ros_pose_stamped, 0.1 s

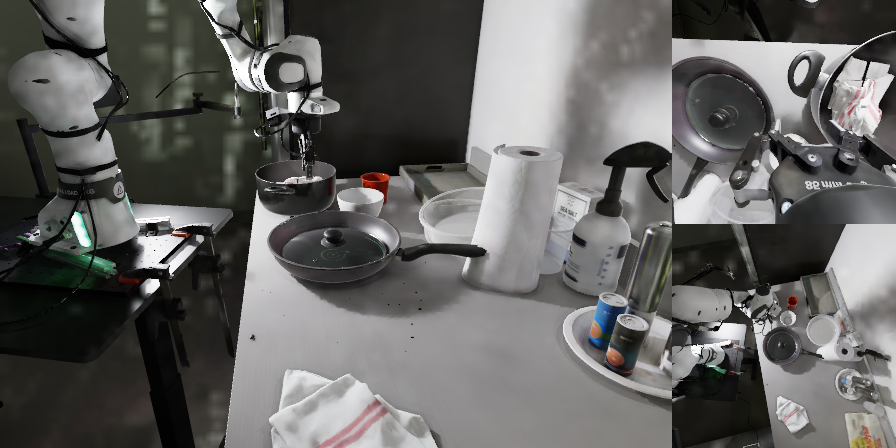R 389 325 143, 0 -3 -100, -33 94 -2, 80. Camera 671 -777 503, -17 90 -41, 98 18 -1
pose: {position: {x: 0.3890, y: 0.3253, z: 0.1428}, orientation: {x: 0.169, y: -0.986, z: 0.013, w: 0.003}}
gripper: {position: 0.0800}

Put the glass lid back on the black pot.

pose: {position: {x: 0.4101, y: 0.2897, z: 0.1380}, orientation: {x: 0.161, y: -0.987, z: 0.001, w: 0.002}}
gripper: {position: 0.0798}
